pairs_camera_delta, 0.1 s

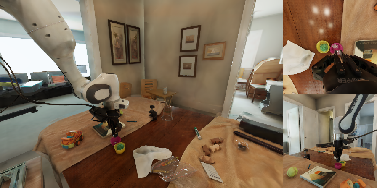R -151 229 640, 1 96 30, -69 -21 69, 16. Camera 476, -1 -96 -29

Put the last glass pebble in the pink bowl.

position x=+1 y=+11 z=+4 rotation rx=-0.1 ry=-0.1 rz=+0.0 grip=-16
